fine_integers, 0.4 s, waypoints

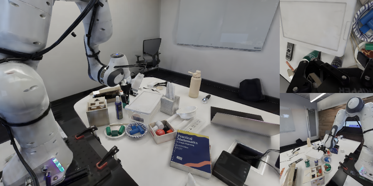R 519 152 200, 32 16 -93, -83 -42 -36, 88. Camera 3 -486 658, 62 64 -45, 71 -70 -3
51859,15172,19983,-23959,14743,-2770,8840

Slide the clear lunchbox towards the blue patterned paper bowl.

done
